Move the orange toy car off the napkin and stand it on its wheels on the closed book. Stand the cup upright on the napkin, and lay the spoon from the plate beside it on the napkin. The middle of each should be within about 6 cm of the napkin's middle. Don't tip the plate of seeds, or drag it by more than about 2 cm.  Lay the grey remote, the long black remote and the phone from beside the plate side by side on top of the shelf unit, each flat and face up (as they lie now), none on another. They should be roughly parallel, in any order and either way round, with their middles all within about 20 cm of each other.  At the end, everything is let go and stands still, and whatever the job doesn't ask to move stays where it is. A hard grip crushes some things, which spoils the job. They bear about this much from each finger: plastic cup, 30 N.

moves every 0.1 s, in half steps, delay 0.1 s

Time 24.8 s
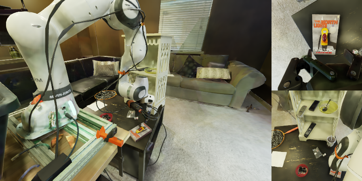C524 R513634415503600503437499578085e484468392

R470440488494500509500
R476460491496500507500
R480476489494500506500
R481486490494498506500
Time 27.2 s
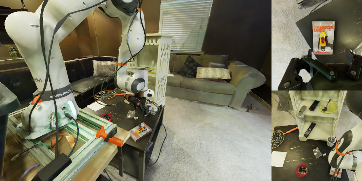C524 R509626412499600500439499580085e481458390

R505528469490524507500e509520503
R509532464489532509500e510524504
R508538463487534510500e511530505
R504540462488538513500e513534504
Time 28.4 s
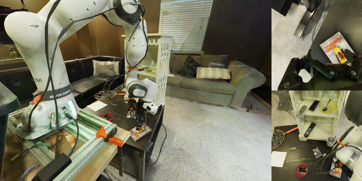C524 R500638396470595494502507600085e484467391

R455546521502566527500e516554501
R457544533506566528500e516554501
R461542546508568527500e514556500
R466540559510568527500e516556498
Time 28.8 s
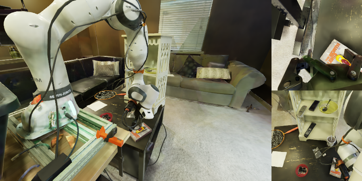C524 R490642401456589509535508593085e486472391

R473538571513570527500e514556497
R483534581517570525500e514558497
R496532591520570522500e513558496
R509530595522568521500e511558497
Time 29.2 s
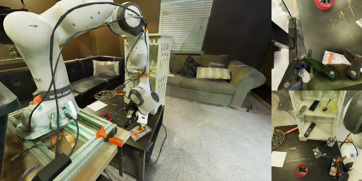C524 R485645414452581534565507576085e487478391

R523526597523568519500e510558496
R536524596526566517500e510558496
R547522593526566514500e508558494
R558520587527564512500e508558494
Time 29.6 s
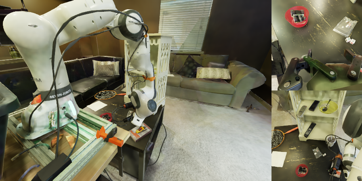C524 R488645432462570561587504549085e488483391

R568518579527562509500e507556493
R576516571526558508500e507556493
R580514561526556505500e506554494
R583512552524552504500e504550493
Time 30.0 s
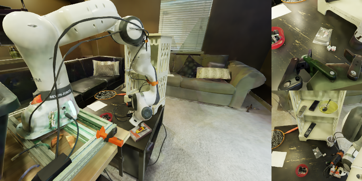C524 R500643446483557580598502520085e489488391

R583512541523550502500e503548494
R581512531520546502500e503546494
R575512523517542500500e503544494
R570514514516536498500e503542494
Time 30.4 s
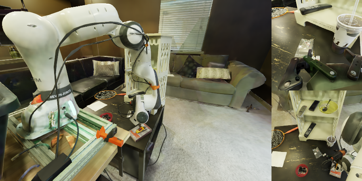C524 R513640454505546589600500494085e489492390

R561514509514532500500e501540496
R551516502511526500500e501538496
R541518498508522500500e501534496
R528520494506516500500e500530497
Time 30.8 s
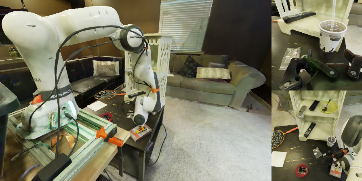C524 R524638457520539590598499479085e489495390

R515522493503510503500e500526497
R503524491501506504500e500524497
R496526490
R491526492
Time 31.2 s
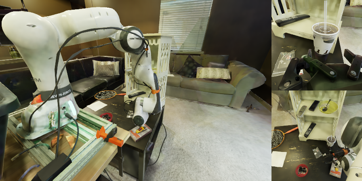C524 R527638457525536590597499474085e489496390

R490526490
R490526490
R490522490
R493518493
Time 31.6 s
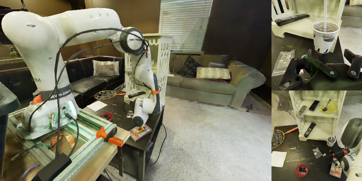C524 R526640456525537590596500474085e489497389

R497510497
hold
hold
hold
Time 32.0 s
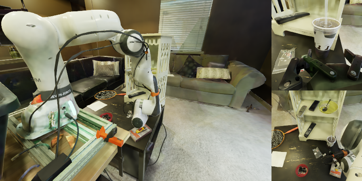C524 R526642456525537590596500473085e489499389

hold
R497498500
R496498499
R496498499
R496498499
R496498499
R496498499
hold
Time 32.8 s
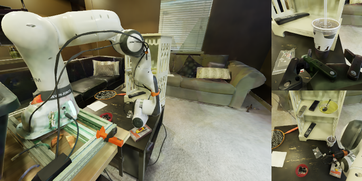C524 R526641456524537590596501473085e489499389

hold
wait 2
R506506517
R512512537
R519518560
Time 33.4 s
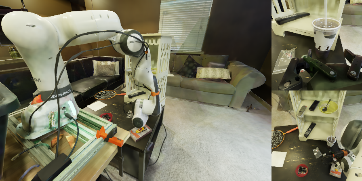C524 R526642456524538590597501474085e489499390

R525526577
R521528565
R519530555
R519532544
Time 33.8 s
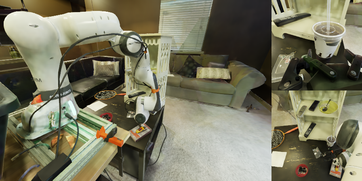C524 R527642466521539590597501477085e487501393

R523530539501506499500
R523526542501506499500
R520522534503506497500
R518520534503508497500
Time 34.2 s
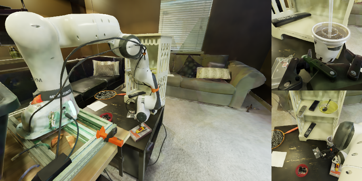C524 R529643471521539590597501477085e486503395

R516522529501508499500
R516522529501508499500
R513520524501506499500
R515520522501506499500
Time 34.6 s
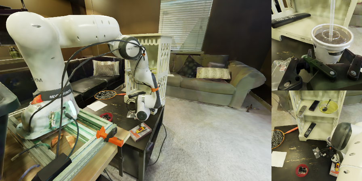C524 R530643474521539590597500477085e485504396

R515520522503506500500
R515520525503508500500
R515520525503508500500
R512518520501506499500
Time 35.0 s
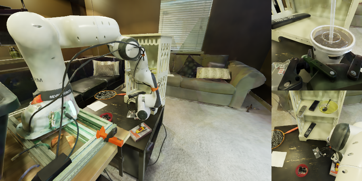C524 R531643476521539590597501477085e484505397

R510518515501506499500
R510518510501506499500
R509518508503506500500
R509518506503508500500
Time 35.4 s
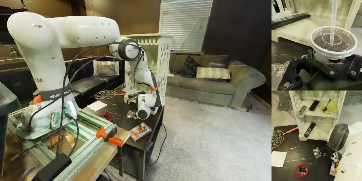C524 R531643477521539590597501477085e484506397

R507518507503506500500
R506516506501506499500
R504512504
R504506504
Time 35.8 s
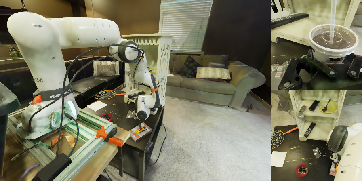C524 R532646478523538590597501474085e483508397

R503500503
R501496501
R501496499
R499496499
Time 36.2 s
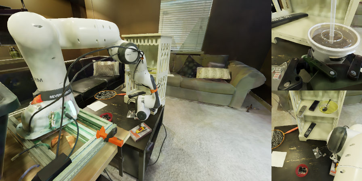C524 R532646478524538589596501474085e483510397

R499496499
R499496499
R499496499
R499496499
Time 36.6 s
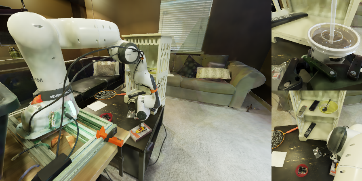C524 R532646478524538589597500474085e483510397

R499496499
R499496499
R499496499500500500493
R499496499500500500493
R499496499500500500495
R500496497
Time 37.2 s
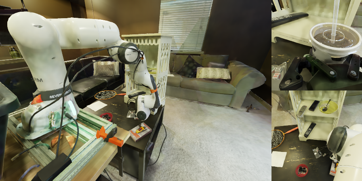C524 R532646478524538589597500474078e483509397

R500496497
R501496499
hold
hold
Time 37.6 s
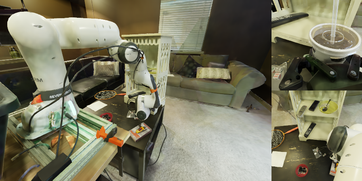C524 R532646478524538589597500474078e483509397

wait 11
R501488499
R501476499
R499458496
R496440496
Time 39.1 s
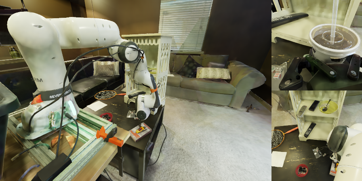C524 R532644478524538589597500474078e483507397

R493428493
R489422492
R489434497
R492446503
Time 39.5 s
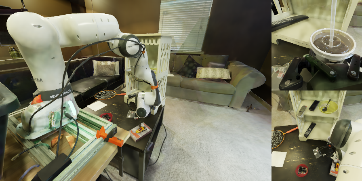C524 R532639475524540588597500474079e485500397

R493458510
R496466513506500500500
R497472514506500500500
R502480513506500500500
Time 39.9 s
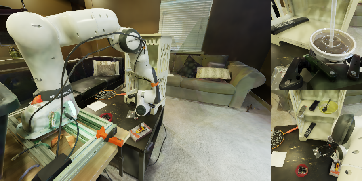C524 R530635476524540589597500474079e485496397

R504490507
R504498501
R503502500
R501504499
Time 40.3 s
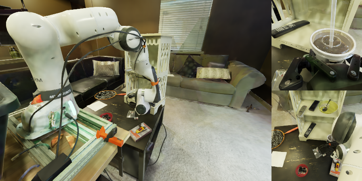C524 R531633476524538589597500474079e485494397

R501504501
R500504503
R500504503
R500504503
R500506503
R500506503
R500506503
R478504509500494500500
R455502518500490500500
R428498525500484500500
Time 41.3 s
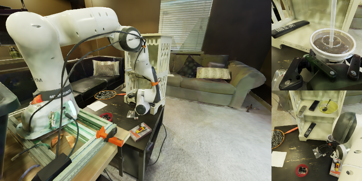C524 R530633477524538590597500474079e485494397

R406496531500478500500
R397492532500476500500
R393490530499474501500
R394486529497474500500
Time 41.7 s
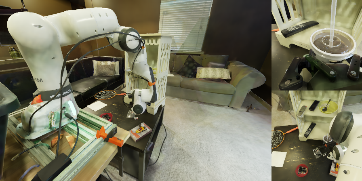C524 R517633482515537592599501483079e484494399

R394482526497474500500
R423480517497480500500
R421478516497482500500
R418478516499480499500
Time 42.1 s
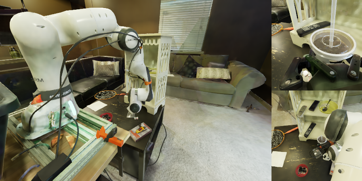C524 R504633487507537593600501492079e481493402

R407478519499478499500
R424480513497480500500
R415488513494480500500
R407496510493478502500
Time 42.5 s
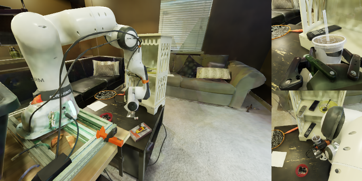C524 R495630492500535594600500500078e480491405

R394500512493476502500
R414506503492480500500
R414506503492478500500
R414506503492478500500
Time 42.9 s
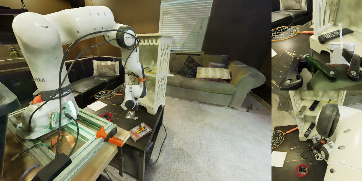C524 R482629496492534594600500508078e477490408

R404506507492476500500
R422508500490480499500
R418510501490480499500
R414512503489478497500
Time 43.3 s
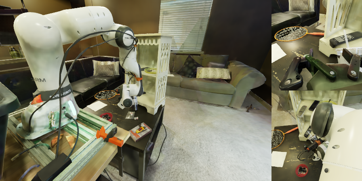C524 R471628500484533593599501516078e474490411

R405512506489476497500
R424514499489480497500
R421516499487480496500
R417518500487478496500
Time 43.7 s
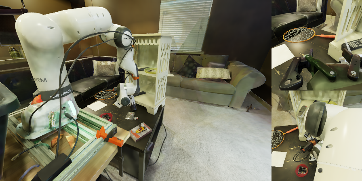C524 R459627504477532592597500524078e471490414

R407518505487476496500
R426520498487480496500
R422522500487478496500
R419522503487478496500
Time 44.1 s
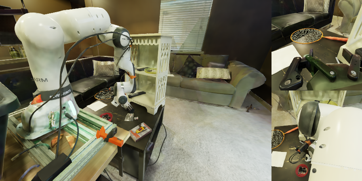C524 R448626507469532590595500532078e467490417

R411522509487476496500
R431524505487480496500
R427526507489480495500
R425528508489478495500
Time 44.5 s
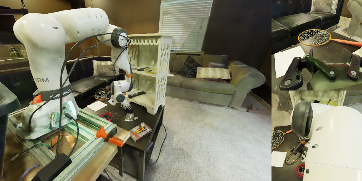C524 R436625510462532587592500540078e463489420

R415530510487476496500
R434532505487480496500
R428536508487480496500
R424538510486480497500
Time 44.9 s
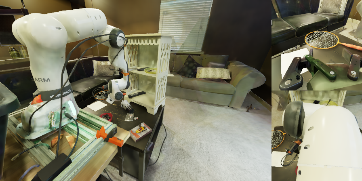C524 R425624514455533583587498549078e459490423

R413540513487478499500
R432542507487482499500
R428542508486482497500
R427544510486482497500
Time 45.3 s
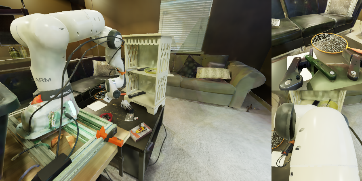C524 R414624517448533579583498556078e454491426

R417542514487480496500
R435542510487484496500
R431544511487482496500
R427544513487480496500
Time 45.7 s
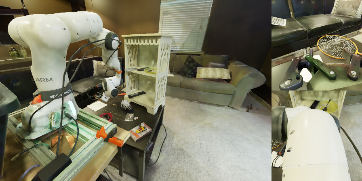C524 R402624520442533574578498562078e448493428

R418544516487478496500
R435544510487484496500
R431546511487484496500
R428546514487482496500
